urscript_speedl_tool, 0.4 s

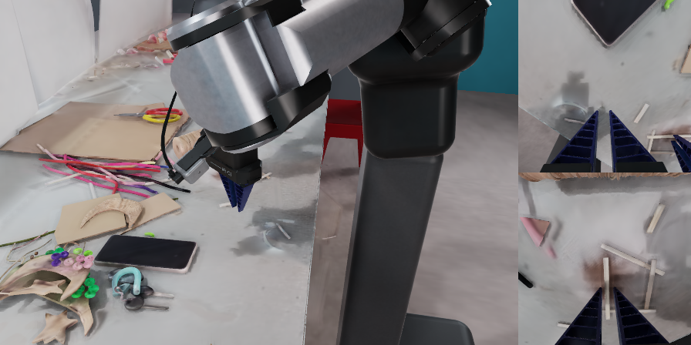R -59 503 877, 0 100 0, 78 0 63, 18. L -40 463 681, 0 100 0, -65 0 76, 17. Camera 520, 0 50 87, 100 0 0

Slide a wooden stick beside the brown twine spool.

speedl(in_tool([0.032, 0.032, -0.031, 0.00, -0.01, -0.47]), a=5) # right
rq_move(210) # right
speedl(in_tool([0.000, 0.000, 0.000, 0.00, 0.00, 0.00]), a=5) # left
rq_move(209) # left
